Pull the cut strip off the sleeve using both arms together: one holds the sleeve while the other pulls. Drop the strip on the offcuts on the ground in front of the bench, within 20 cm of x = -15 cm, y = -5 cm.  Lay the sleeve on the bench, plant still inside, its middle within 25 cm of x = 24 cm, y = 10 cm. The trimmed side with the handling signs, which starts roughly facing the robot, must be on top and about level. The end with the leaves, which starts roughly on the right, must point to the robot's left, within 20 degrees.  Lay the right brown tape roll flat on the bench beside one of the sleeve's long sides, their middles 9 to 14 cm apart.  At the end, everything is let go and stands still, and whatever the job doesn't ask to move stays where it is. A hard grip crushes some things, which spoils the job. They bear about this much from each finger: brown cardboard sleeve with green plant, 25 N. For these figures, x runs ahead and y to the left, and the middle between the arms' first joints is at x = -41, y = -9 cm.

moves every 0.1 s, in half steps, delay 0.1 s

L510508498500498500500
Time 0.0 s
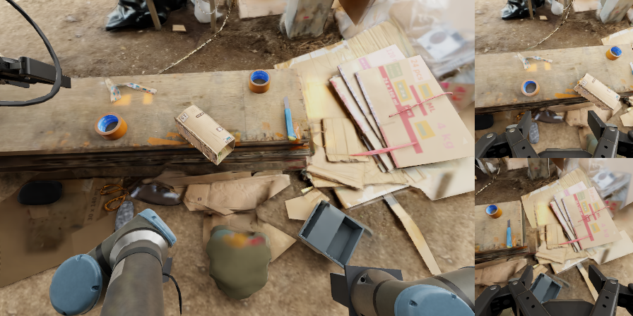C566 R617585312505588547599500489087 L401588331506588547600497493087

L518516496500494500500
L545540492502486501460
L566556487502480501460
L594578482502474501460
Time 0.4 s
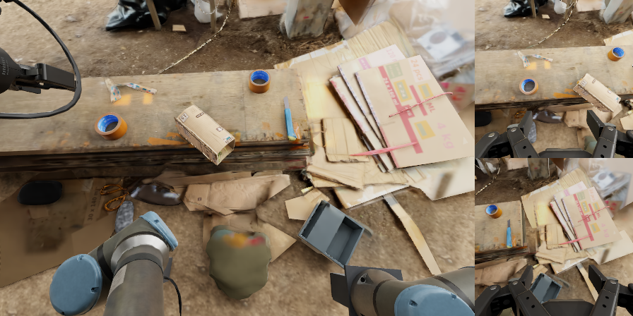C566 R617585312505588547599500489087 L406592330503588547600497499077

L603588480501472503460
L613598479503468504470
L613598479503468504481
L616600478502466501495
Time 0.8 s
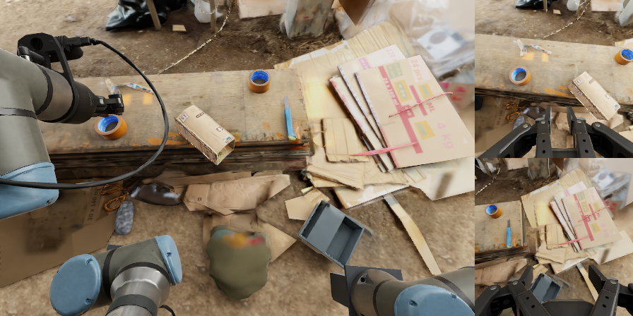C566 R617585312505588547599500489087 L425609326493587548598499518026

L617602476502466501500
L617604476502466501500
L614602477503468504500
L613600479501468503500
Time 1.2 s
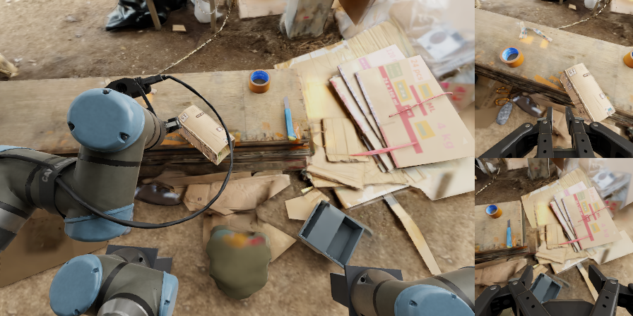C566 R617585312505588547599500489087 L446628322481587546592499539024

L613600479503468504500
L616600478502466501500
L619602477504466502500
L611600480502468501500
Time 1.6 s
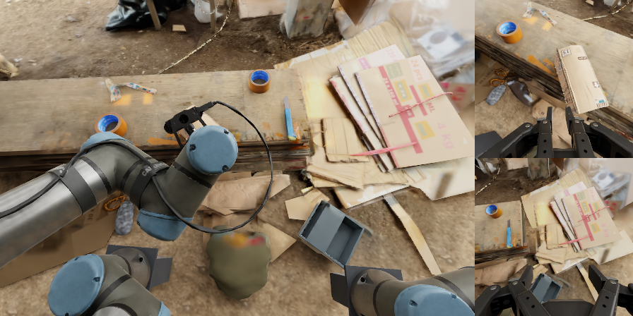C566 R617585312505588547599500489087 L467646318470586542582500557024

L602600482503472504500
L577594487501478503500
L558592490501482503500
L529578497500490500500
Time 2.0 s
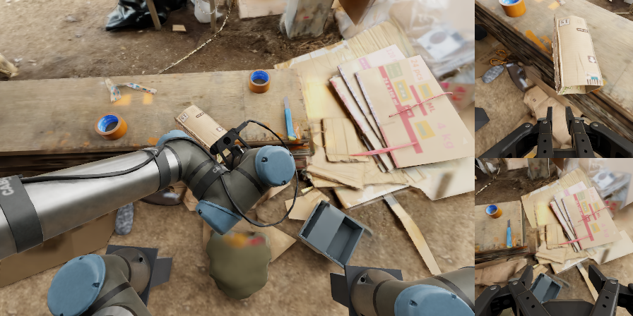C566 R617585312505588547599500489087 L485664314462585537571501571024

L515568501
L502544501
L499532502
L497514501
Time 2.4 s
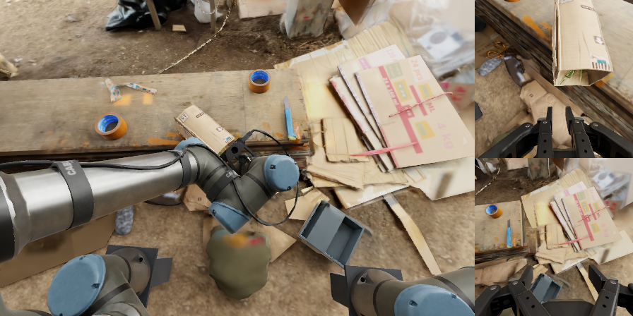C566 R617585312505588547599500489087 L487675314461585536569500573024

L499508502
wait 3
L495502504
L489504508
L477508517
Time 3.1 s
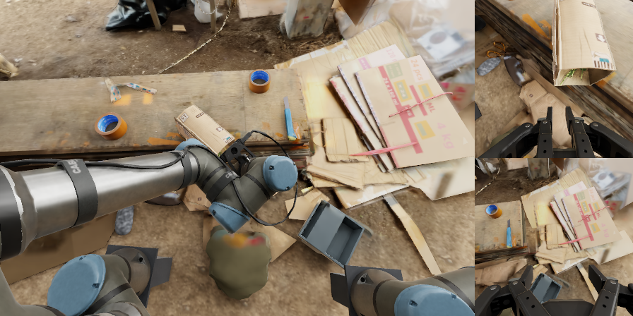C566 R617585312505588547599500489087 L487677315461585536569500573024

L467510523
L461508531
L460508533
L463504530
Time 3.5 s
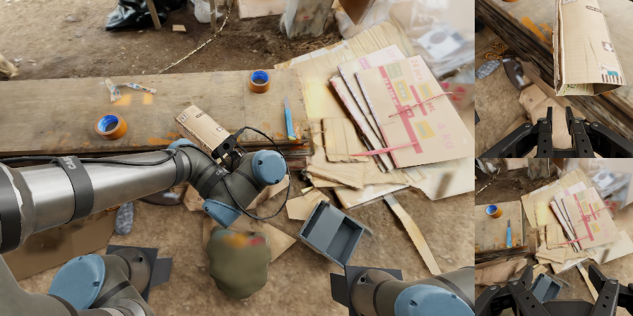C566 R617585312505588547599500489087 L481678319461585536569500573024

L467502528
L472500523
L477498522
L485498515
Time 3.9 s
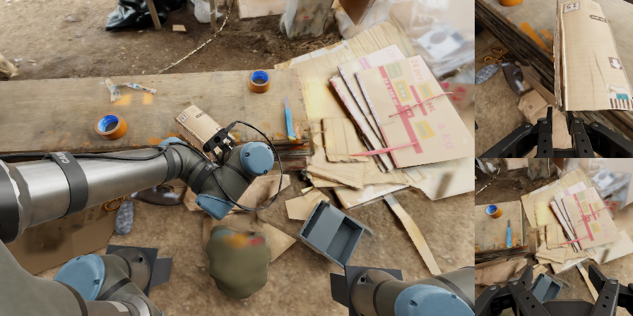C566 R617585312505588547599500489087 L475679324461585536569501573024

L491498509
L495498504
hold
hold
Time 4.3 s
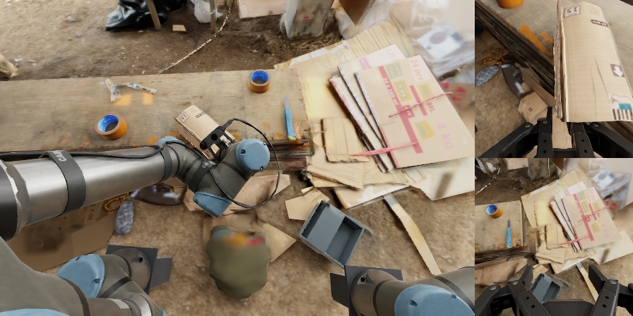C566 R617585312505588547599500489087 L473679326461585536569501573024

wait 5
R494504503499502502500
R489506508499504502500
R464520526495512504460 L500500500500504500488
R444530541492518507460 L500500500499508502488
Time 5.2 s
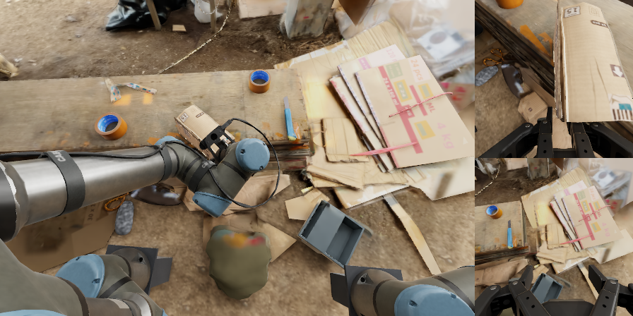C566 R615585313505588546599501487087 L473679326461585536569500573023

R413546562485528510460 L502500501498514504490
R398552573484534512460 L503500504495518504500
R382560582484538514472 L511500513496520503500
R381562584484540514477 L518500521496520503500
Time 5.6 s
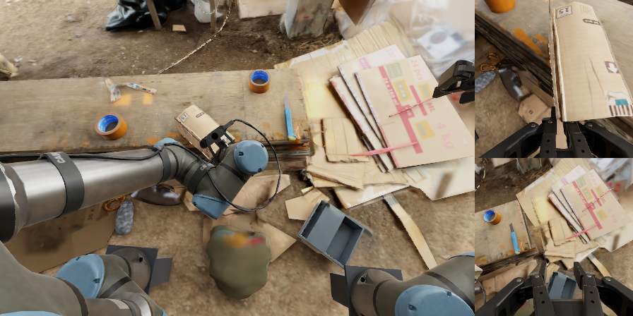C566 R600594324507592537595505469039 L474678327463585538575503566012

R379562587483540516492 L528498533497518501500
R377562586483540516500 L533498540497514501500
R377562586484540517500 L539498546498514499500
R376562584483540516500 L541498547498514499500
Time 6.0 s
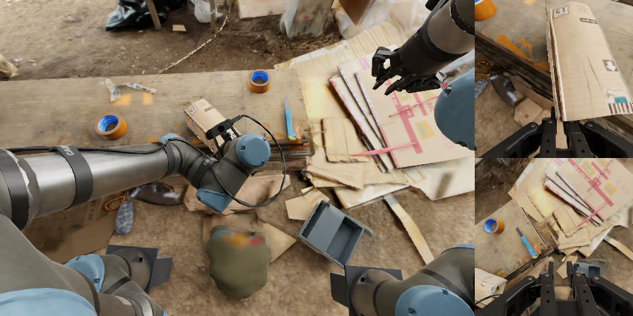C566 R577606340506597525583509445024 L479678333467585541582504558012

R378562585483540516500 L539500546498516499500
R377562586483538516500 L537500545498516499500
R380562586484538514500 L531502539500522500500
R381560584484538514500 L528502537500528500500
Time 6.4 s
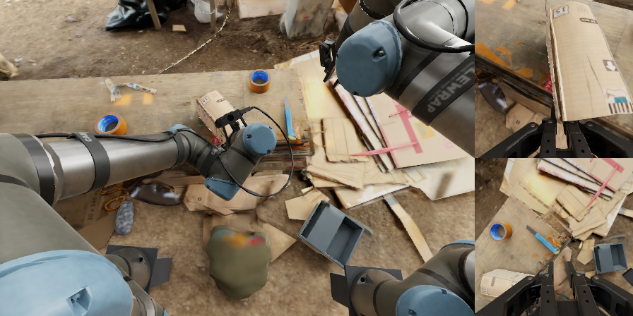C566 R555617356501599513565509425024 L486677341472586543587504549012

R380560581484538514500 L511502531500534500500
R379562583483540516500 L498504526499540502500
R375564585483540516500 L472502519500546500500
R377564586483540516500 L459500517500552500500
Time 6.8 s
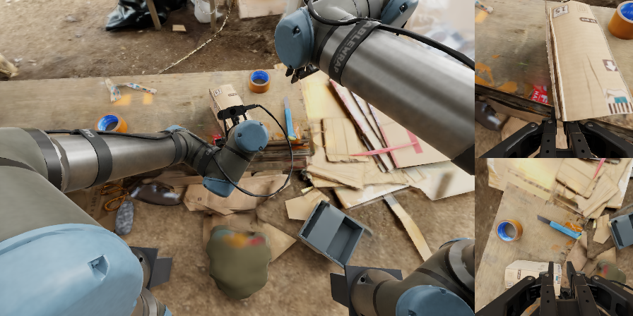C566 R533628371494600503544506410024 L487678346482586548596504528012

R375564585483540516500 L437498516500558500500
R378564585483540516500 L429500519500562500500
R376564584483540516500 L421500526500564500500
R379564583483538516500 L422500531500562500500
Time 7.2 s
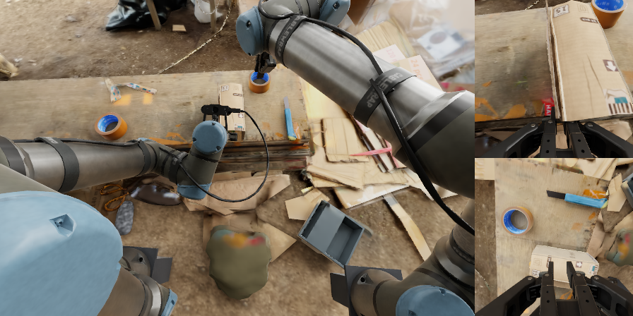C566 R510640387483598495519498402024 L476678350501586551599504490012

R393558574484534512500 L424500541500564500500
R407552564485530510500 L425500548500564500500
R436536543490520506500 L431500556500564500500
R455524528493514505500 L438500562502562501500
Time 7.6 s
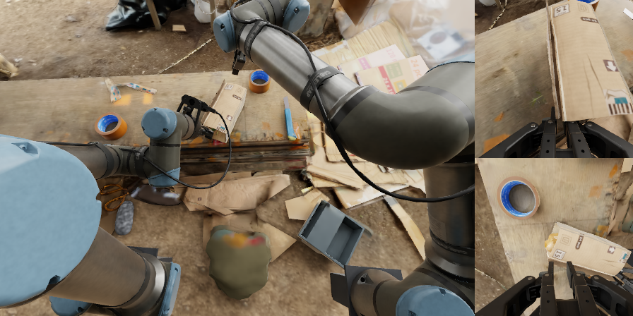C566 R491650400474596490498490401024 L462678357522586546587504451012

R480510512496506503500 L446500571503564499500
R491506504 L449504575501564498500
L460504579501564498500
L467506580501562498500
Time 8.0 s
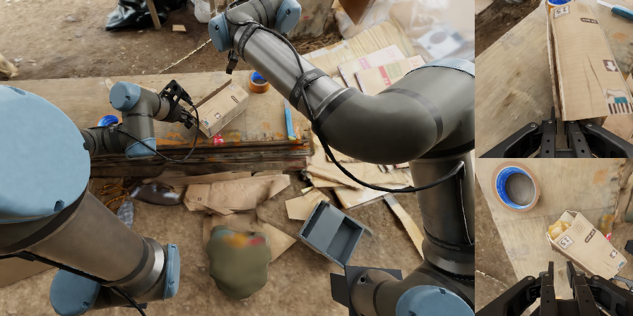C566 R487652403472595489494487401024 L452678370539585534560504420012

L478506584501564498500
L483506588501564498500
L496504588500564500500
L501504587500562500500
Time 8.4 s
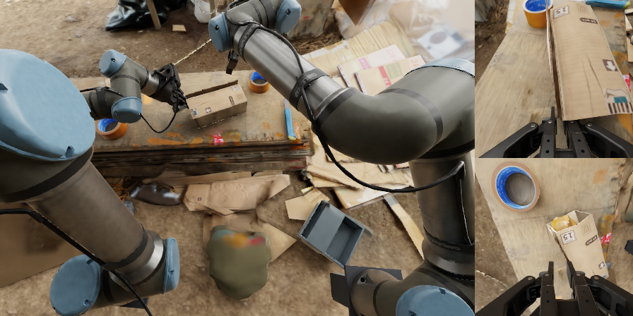C566 R487652403472595489494487401024 L447678386551585516523505403012

L510504575498554499500
L511504565498548499500
L511504542500532500500
L510504528500522500500
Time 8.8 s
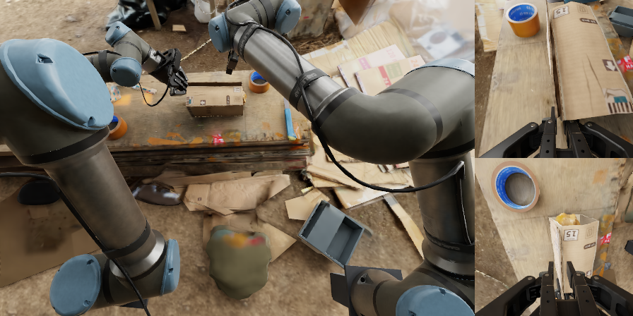C566 R487652403472595489494487401024 L448678400553585498490504401012

L507504508500508500500
L504504505
L501504498
hold
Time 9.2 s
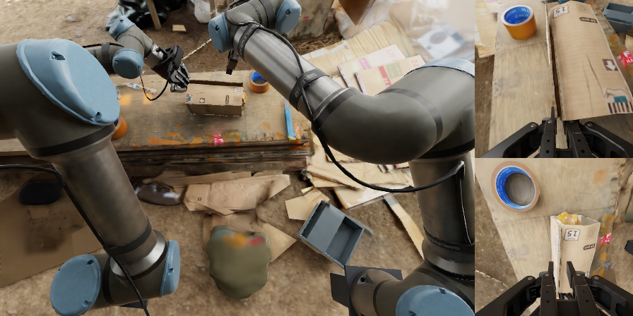C566 R487652403472595489494487401024 L449679402553585495484505401012

hold
R498506499
R495512497
R490528493500504500500
R488540489500506500500
R486544488500506500500
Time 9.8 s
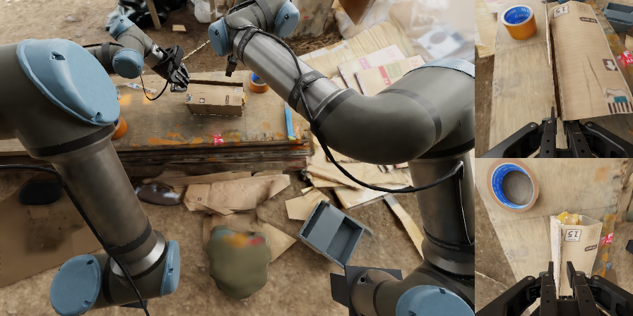C566 R486656402472595489493487401024 L449679402553585495484505401012

R487534491503504499500
R488528493
R491526495
R491514500
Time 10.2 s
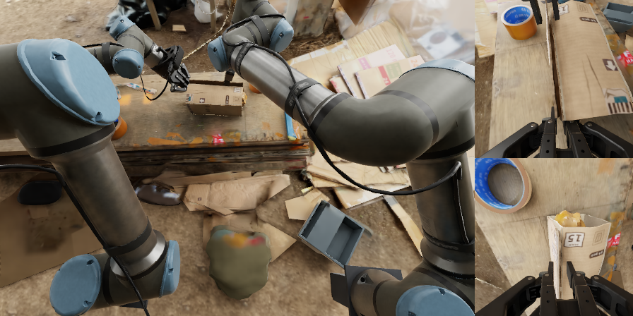C566 R484663401472596491490488401024 L449679402553585495484505401012

R494514499
R496506500500500500476
R498500499500500500476
R498500499500500500477
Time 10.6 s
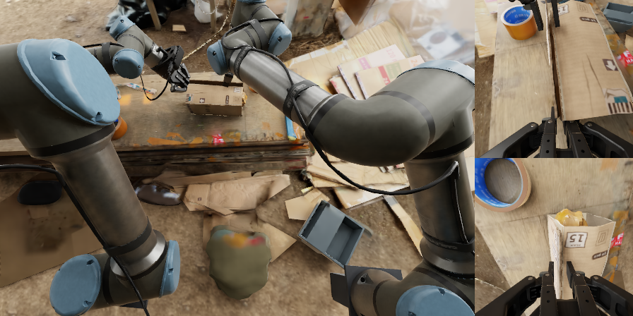C566 R483665401472596491490488401015 L449679402553585495484505401012

R498498499500500500494
hold
hold
hold
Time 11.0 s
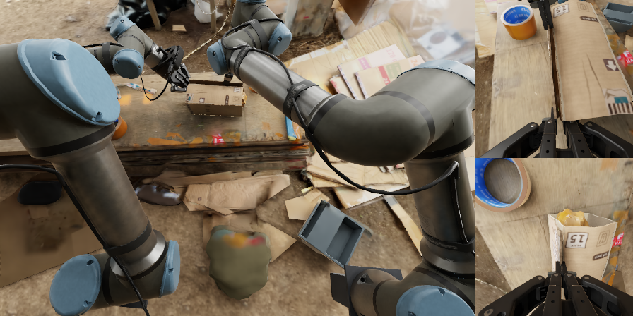C566 R483665400472596491490488401003 L449679402553585495484504401012

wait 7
R499498502
R497496501
R495494502
R494494499
R493494501
R496498500
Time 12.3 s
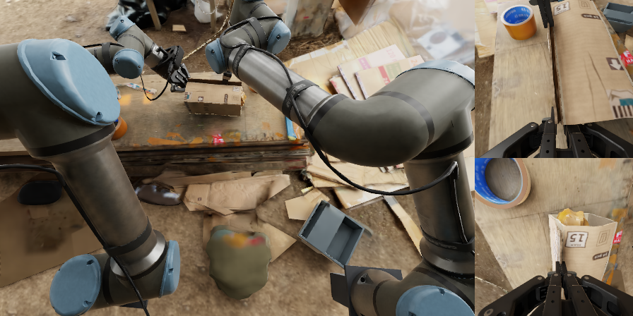C566 R482664400472596491490488401003 L449679402553585495484505401012

hold
hold
R500504500
R500504500
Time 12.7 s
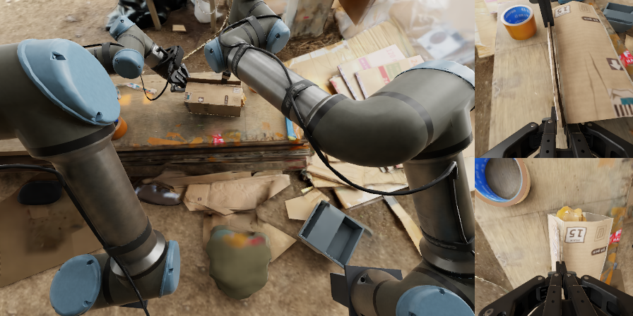C566 R481663400472595491490488401002 L449679402553585495484505401012

hold
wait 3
R506496501
R511490501
R534474500 L501500498497496501500
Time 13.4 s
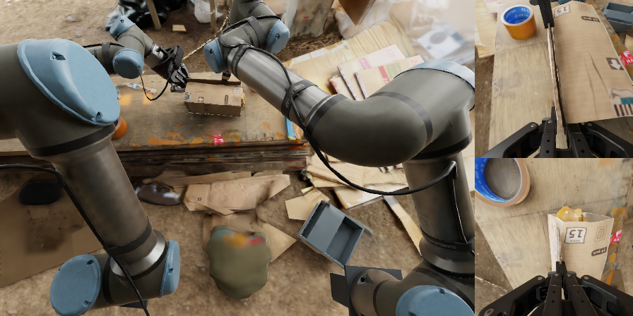C566 R482663400472596491490488401002 L449679402553585495484505401012

R555460500 L499500497497494501500
R582450491 L497500496496490500500
R593450484504498502498 L496498498497490501500
R591460449510492503498 L496496500497490501500
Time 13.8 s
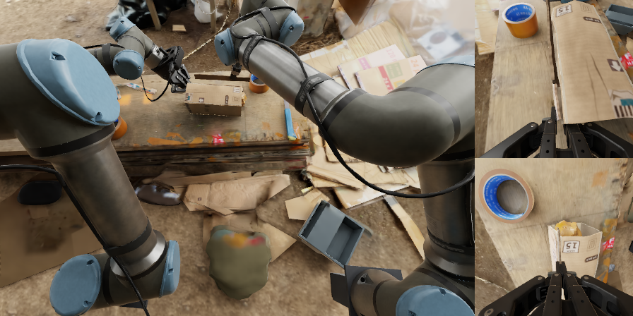C566 R492657400472596491490488401002 L449679402553585495488502401012

R581472421517486502498 L496496500497490501500
R556494378526478502498 L496494498500492500500
R536508356530474503498 L497492496504492500500
R523522338534472504498 L498486495514496499500
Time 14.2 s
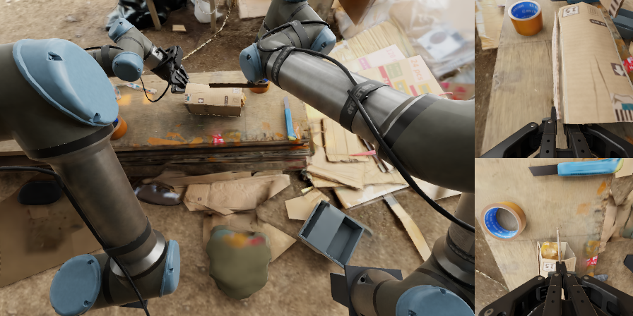C566 R506654384471596499500499400002 L449679402553585498493501400012

R522526340532472503498 L499482493522496498500
R520544343529476504498 L498476492528500499500
R518560351525478504498 L499474493530500500500
R519582363520484504498 L499474493532500499500
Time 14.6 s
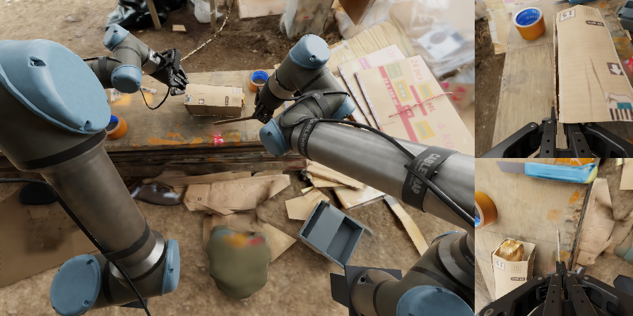C566 R510662354468594513516519403002 L449676400554584510495515401012

R518594372517486502498 L499474493535500498500
R517606378513488500498 L498472490539500498500
R516610380513488500498 L497470489542500497500
R513624403511490501498 L499472486542500497500
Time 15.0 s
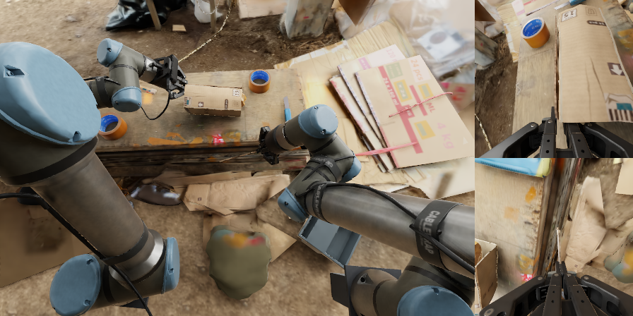C566 R513679331465592520524530408002 L449671399554579529495538407012

R511634424508494502498 L499474486542500497500
R506648458 L500478484544500498500
R504654475 L498480483545500497500
R501652489 L499486481543500496500
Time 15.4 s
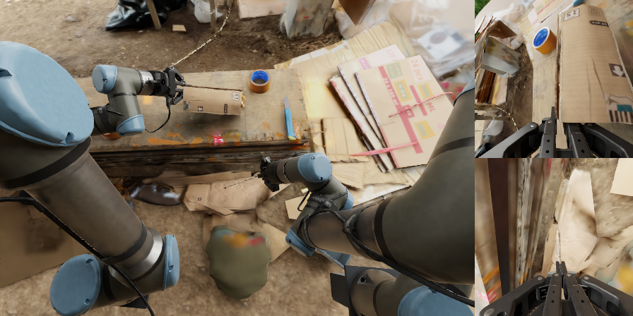C566 R515705318464590523527534410002 L449667396555567550496562422012

R499642493 L499488481542500497500
R500606496 L500492479542500497500
R501576498 L498494478544500498500
R499532497500498500533 L499498477542500497500
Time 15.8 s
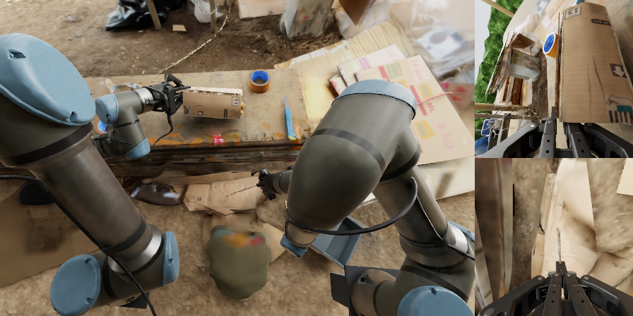C566 R515728317464590523527534410002 L448664392557549566497582442012

R499510497500498500533 L498500478539500498500
R503462499500498500533 L500504479536500496500
R505432498500500500519 L499504481533500497500
R511382506499496497505 L499506481531500496500
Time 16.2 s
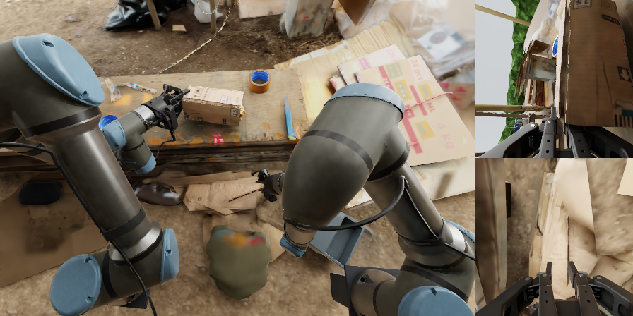C566 R515728317464591523528534410032 L448664388557530576498594465012

R518358509498492492500 L499506481530500498500
R523336528493480483500 L498506483526500498500
R528340542491472475500 L500506484521500500500
R529342561487462464500 L498504490512500499500
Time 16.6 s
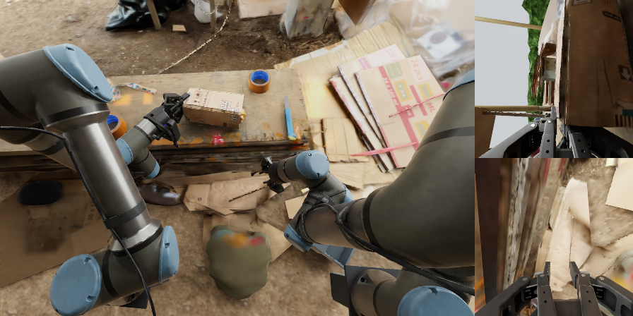C566 R519703320470594517538528412035 L448665385557514581499599483012

R521398541491472475500 L500504496
R524398549490468472500 L499502497503500499500
R524402565493460471505
R523376598495448466505
